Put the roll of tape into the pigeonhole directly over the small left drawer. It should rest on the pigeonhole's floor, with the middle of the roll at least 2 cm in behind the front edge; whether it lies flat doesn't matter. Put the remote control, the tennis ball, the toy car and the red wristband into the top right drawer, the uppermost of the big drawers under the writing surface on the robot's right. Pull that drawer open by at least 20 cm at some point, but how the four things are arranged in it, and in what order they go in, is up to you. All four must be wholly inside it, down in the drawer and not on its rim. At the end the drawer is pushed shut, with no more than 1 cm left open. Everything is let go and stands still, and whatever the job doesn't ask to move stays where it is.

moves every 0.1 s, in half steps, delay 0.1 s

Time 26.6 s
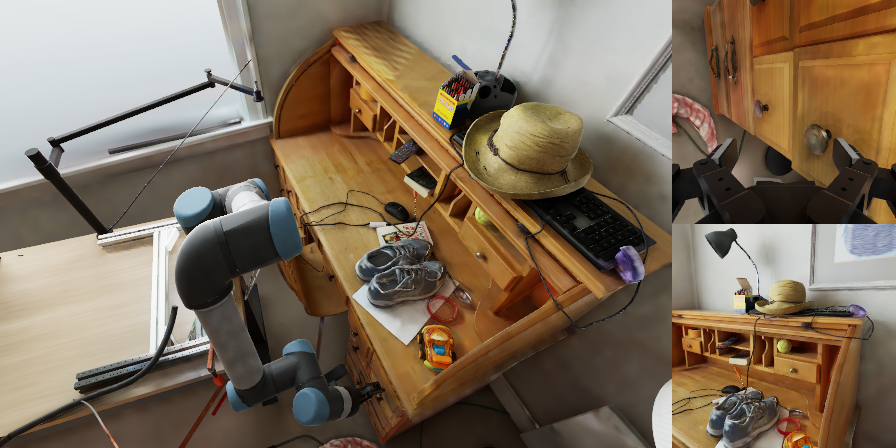C552 R529774304552582524575442533085

R508512504
R504504502
hold
hold
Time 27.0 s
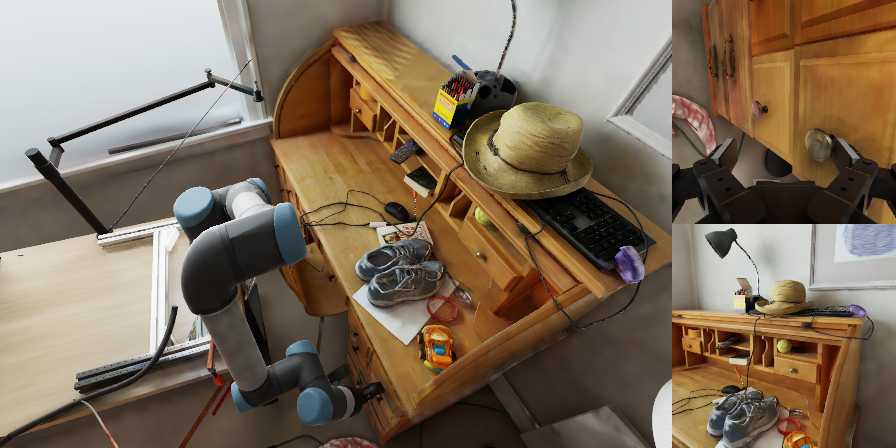C552 R530776305552582524575442533085

R497504499
R493506497
R480508492
R465506485
R443504476
R429502471501498502500
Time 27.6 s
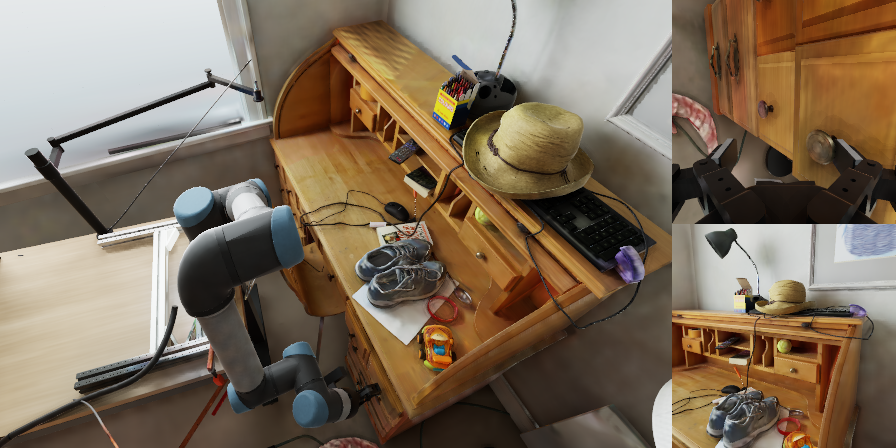C552 R527777303553582524574442534085

R408502461501496502500
R395502453498494501500
R384502446498494501500
R382500447499492503500
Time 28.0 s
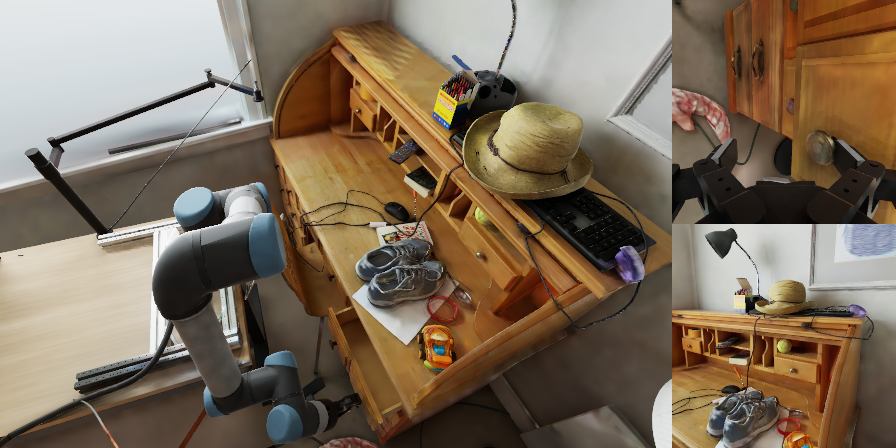C552 R509777295552582526573442536085

R382500447501492502500
R383500449501492502500
R385500448500494500500
R384500446498494501500
